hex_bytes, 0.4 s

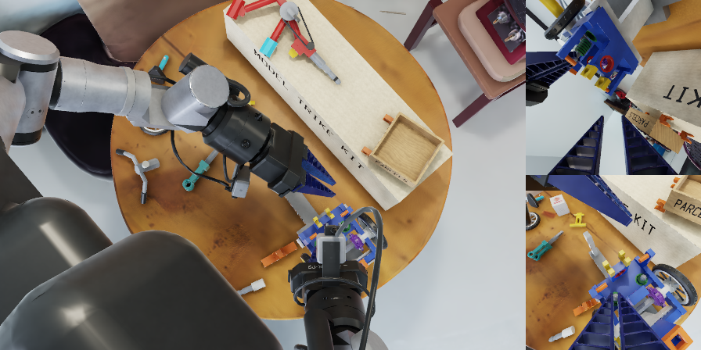R 102 1154 67, -5 72 69, 100 2 5, 8. L 110 1116 159, 76 49 -43, 10 56 82, 25. Camera 1312, 0 99 16, 100 0 0

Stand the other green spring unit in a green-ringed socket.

7CD7FA8298208007DFFFF800800800800800800C3D
